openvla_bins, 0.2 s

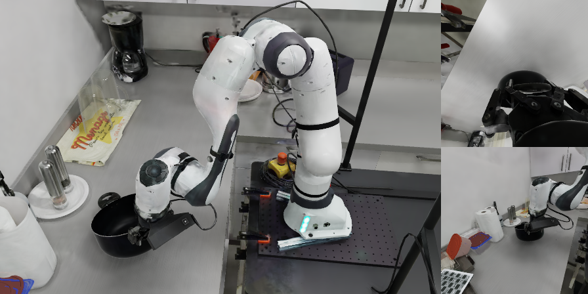R -212 269 1169, -15 62 77, -77 41 -49, 84. Camera 1108, 0 -77 -64

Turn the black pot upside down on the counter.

112 102 130 144 120 138 124
